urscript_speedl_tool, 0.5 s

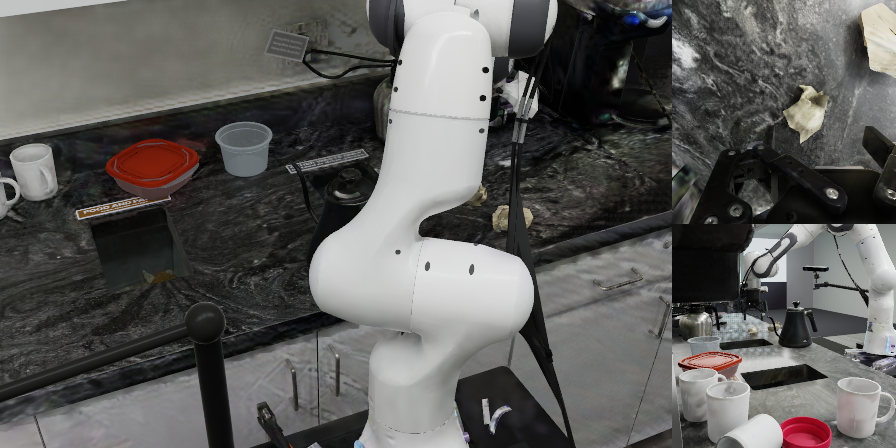R 263 790 1308, 0 100 -1, -19 -1 -98, 88. Camera 864, 0 58 82, 100 0 0

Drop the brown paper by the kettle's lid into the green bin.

speedl(in_tool([0.000, 0.001, 0.055, 0.00, 0.00, 0.00]), a=5)
rq_move(0)
